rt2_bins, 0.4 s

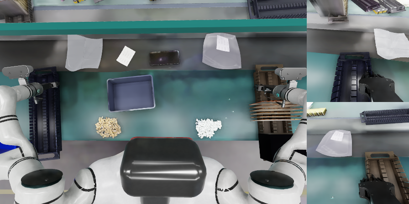R 331 -523 26, 38 0 -93, 1 -100 1, 16. L 351 529 27, 38 5 -92, 11 -99 0, 16. Camera 155 -5 822, 12 2 -99, 0 -100 -2

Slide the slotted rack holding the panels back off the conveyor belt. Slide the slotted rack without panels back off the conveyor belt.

0 99 127 127 128 128 128 255 97 124 127 128 128 128 255
